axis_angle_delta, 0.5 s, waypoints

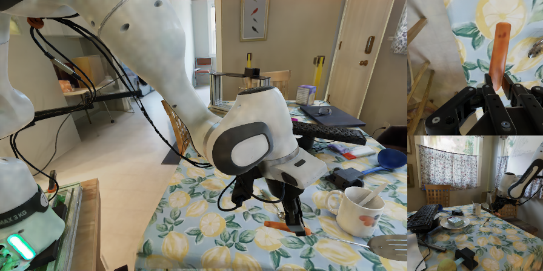R 608 -310 71, 24 -24 -94, 68 73 -1, 21. Camera 289 -526 482, 35 83 -43, 91 -41 -6

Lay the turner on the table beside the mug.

position: 7.1 -7.5 -1.8; rotation: 0.00 -0.04 1.00 9.2; gripper: 0.0
